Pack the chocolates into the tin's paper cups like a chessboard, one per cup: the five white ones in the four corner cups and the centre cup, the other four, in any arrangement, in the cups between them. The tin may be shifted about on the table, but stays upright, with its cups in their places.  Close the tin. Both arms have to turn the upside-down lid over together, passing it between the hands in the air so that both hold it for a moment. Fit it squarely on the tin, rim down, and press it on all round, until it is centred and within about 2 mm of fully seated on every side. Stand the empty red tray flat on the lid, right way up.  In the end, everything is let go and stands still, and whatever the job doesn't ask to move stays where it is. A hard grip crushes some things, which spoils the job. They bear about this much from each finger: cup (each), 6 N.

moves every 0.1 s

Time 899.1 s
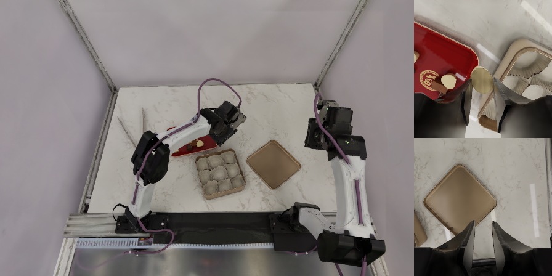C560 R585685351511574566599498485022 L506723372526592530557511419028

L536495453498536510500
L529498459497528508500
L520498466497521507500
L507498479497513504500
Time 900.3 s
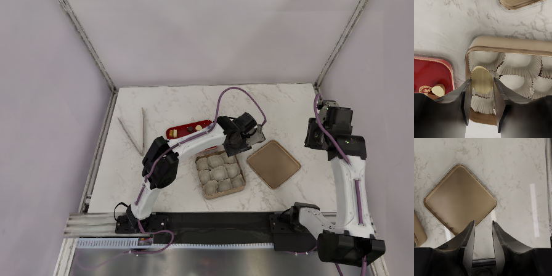C560 R585685351511574566599498485022 L517722359525595521528513405028

L501498499
L501498500
hold
hold
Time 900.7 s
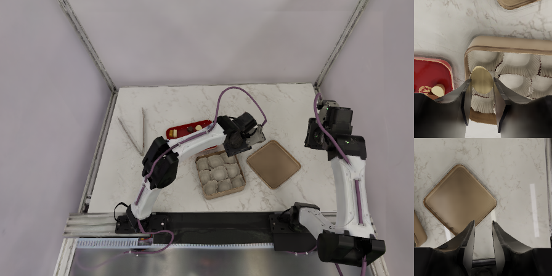C560 R585685351511574566599498485022 L517722358525595520527513405028

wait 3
L500504500500500500500
L500509501499500501500
L501521501497501504500
L501533502496502506500
L501544502494502508500
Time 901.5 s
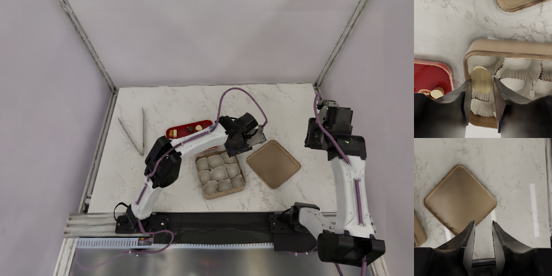C560 R585685351511574566599498485022 L518726359523596518526512404028

L499549501494502509500
L499540502495502507500
L499530502496501505500
L500516502498501503500
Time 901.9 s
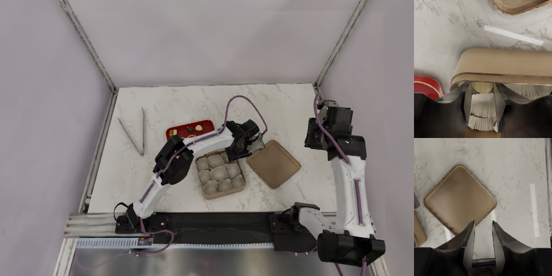C560 R585685351511574566599498485022 L517738359515598513524509403028

L500507503
L499504502500500501514
L498505501
L497506501
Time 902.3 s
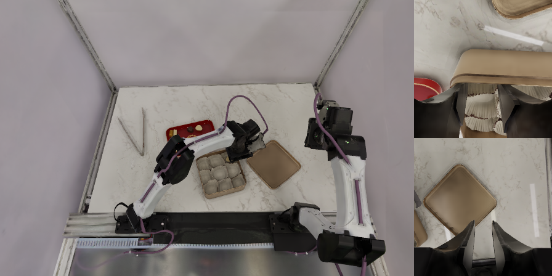C560 R585685351511574566599498485022 L518738359516598513524509403040

L497506501499500501492
L497506501499500501491
L497506501499500501493
L498505501
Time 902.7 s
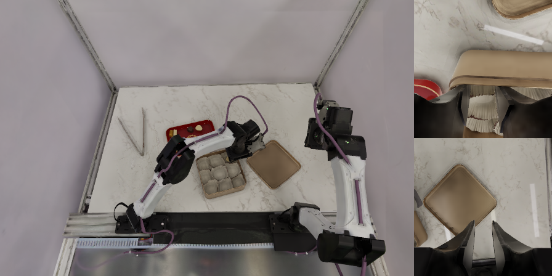C560 R585685351511574566599498485022 L518739359515598512524509403032

L498503501
hold
L500492500501500498500
L500484500502500497500
L500468500504500494500
L500452500507500491500
L498436500509500488500
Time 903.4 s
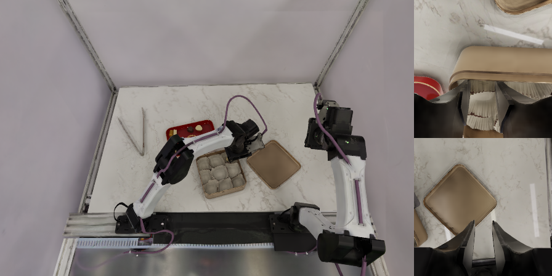C560 R585685351511574566599498485022 L517736359516598513524509403032

L498425501510500485500
L482437506510499486500
L465457509507499489500
L444482512504498493505
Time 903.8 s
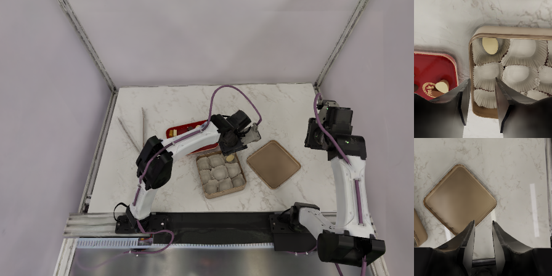C560 R585685351511574566599498485022 L510721360526594520527513404032

L435495517503497494505
L433498518503498493513
L436496518504499491510
L440493519505500490515
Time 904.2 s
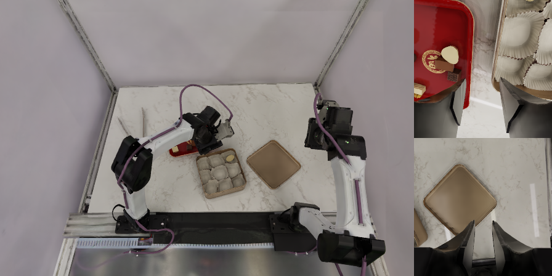C560 R585685351511574566599498485022 L485724365526595520534510406046

L442495518505501490509
L445501517504502492509
L448507515503503493500
L455511512503504494500
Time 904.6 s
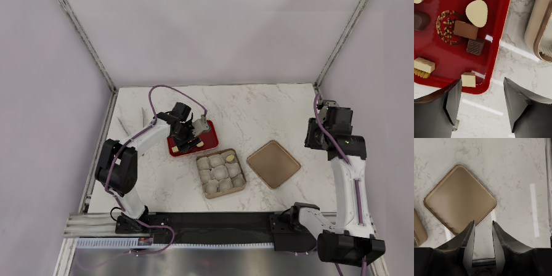C560 R585685351511574566599498485022 L464727371530593521539508408056

L460512510504504494500
L473507507505505495500
L484502506505505495500
L497495505506505496500
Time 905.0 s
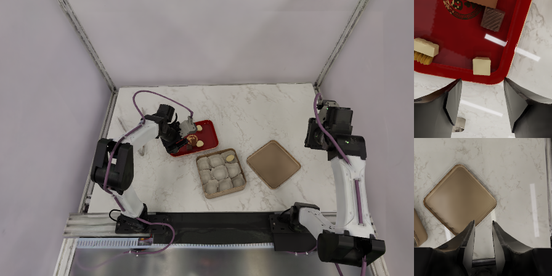C560 R585685351511574566599498485022 L453732374531593520538507408056

L504493503505504496500
L505493500504503497500
L505493498503502497500
L504493497502502497500
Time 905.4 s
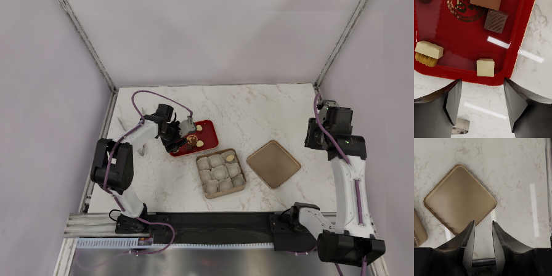C560 R585685351511574566599498485022 L453732375533592521536508407056

L504493497502501497500
L504493498502501498500
L503495499
L502497500
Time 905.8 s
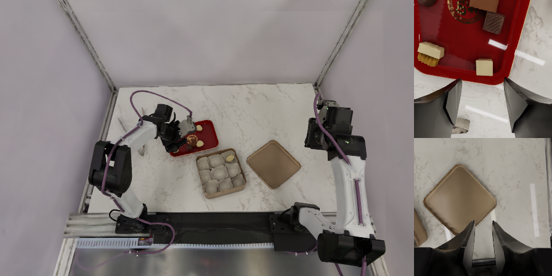C560 R585685351511574566599498485022 L454730374535591523536509407056

hold
L501502499
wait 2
L500504500499500500494
L500506500498500500494
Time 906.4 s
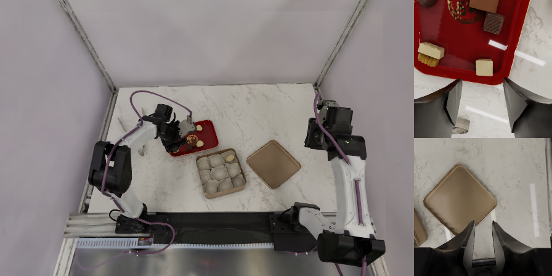C560 R585685351511574566599498485022 L454730374535591523536510407053

L500514501496500501489
L500522501493500502493
L500530501491500503495
L500532501490500503500
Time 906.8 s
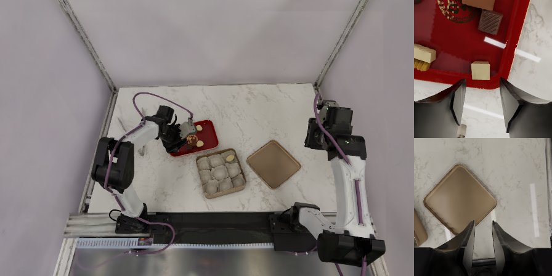C560 R585685351511574566599498485022 L454736373533593517536504407045

L501524504493500502500
L502516508496500501500
L503507510
L503503510
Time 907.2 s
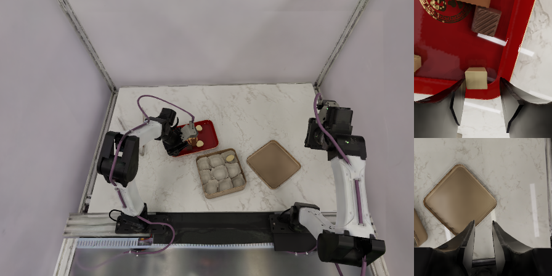C560 R585685351511574566599498485022 L453742372532594512536500407045

L502501508
L502500508
L502500508500500500494
L502500508500500500494
L502500506499500500488
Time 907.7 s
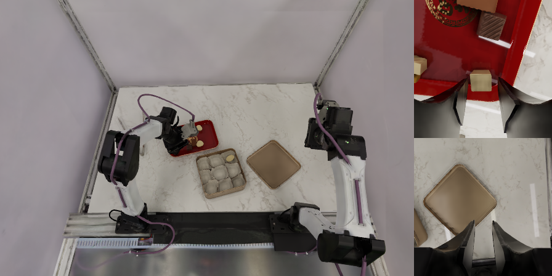C560 R585685351511574566599498485022 L454741374532594513536501407038

L501501502499500500488
L500502498498500501488
L499501497498500501488
L499501497499500501488
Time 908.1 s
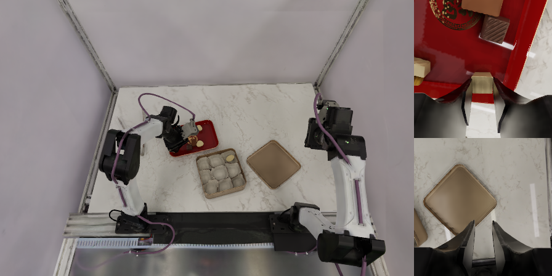C560 R585685351511574566599498485022 L454742375532594513536500407026

L498501497499500501488
L499501497499500501494
L498501497499500501494
L499493498501500500494
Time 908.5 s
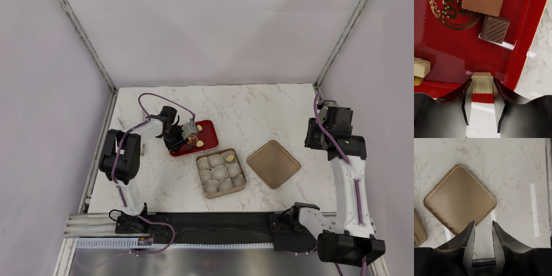C560 R585685351511574566599498485022 L454742375532594512536500407026

L498485499504500499504
L499470498508500498500
L499455498513500497500
L505449495515500496500
L510453489514501497500
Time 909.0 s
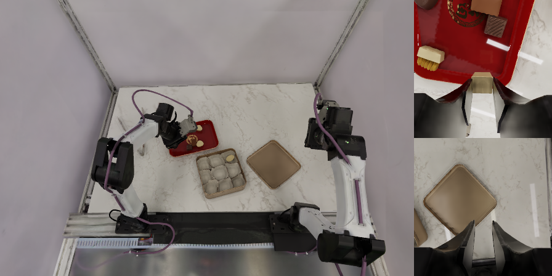C560 R585685351511574566599498485022 L455732375535591521536507407026

L529471476508502500500
L546486463502502504500
L557494456500502507500
L557496456500500508500
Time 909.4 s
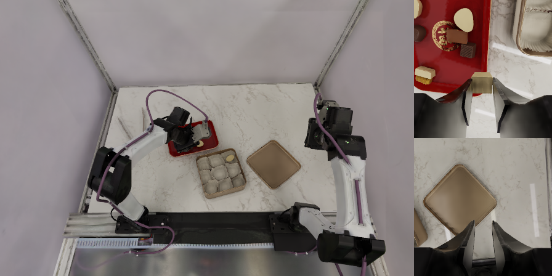C560 R585685351511574566599498485022 L471724365536591522525513404026

L549493463501497507500
L544490470503495506500
L534488483504493503500
L526491491504493502500
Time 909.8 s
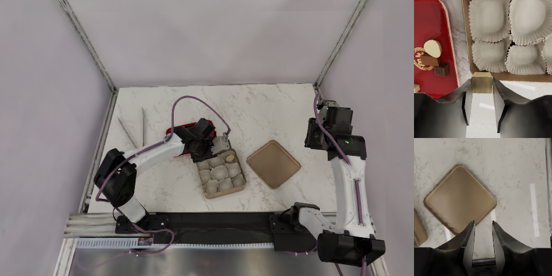C560 R585685351511574566599498485022 L486722353532593520520515403026

L511495498503492502500
L503497503502493501500
L501496506503494500500
L502496506503495500500
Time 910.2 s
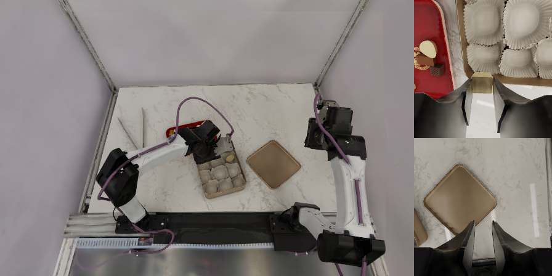C560 R585685351511574566599498485022 L487723351529593521523515404026

L502495507503496499500
L503496507503496499500
L503496506503497499500
L502497504502498499500
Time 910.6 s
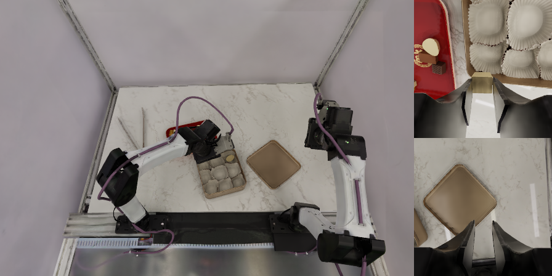C560 R585685351511574566599498485022 L487722352528593523526516405026

L503498503
L503499502
L503499502
L503499502
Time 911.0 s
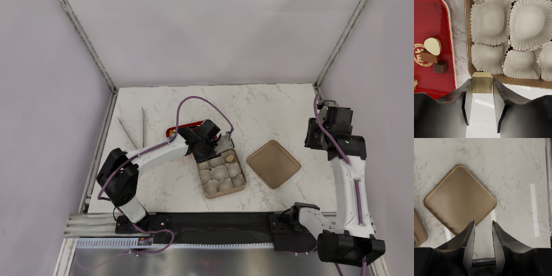C560 R585685351511574566599498485022 L487722353528593524527516405026

L503499501
hold
hold
hold
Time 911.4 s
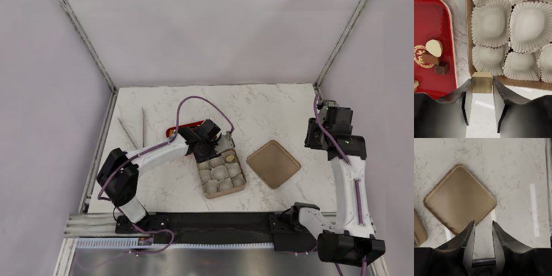C560 R585685351511574566599498485022 L488721353529593524527517405026

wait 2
L500505500499501501500
L500509500498501502500
L501522500496501505500
L501532500494500508500
L502538499492500509500
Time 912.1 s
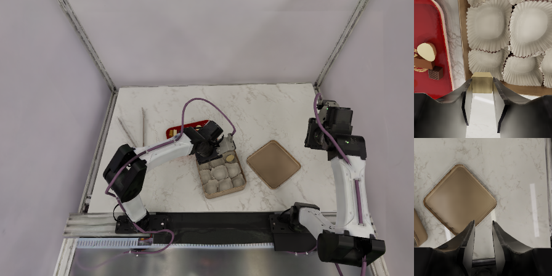C560 R585685351511574566599498485022 L488728353524595520526514404026

L501539499492500509500
L500531499493500508500
L499523500495500506500
L499512500497500503500
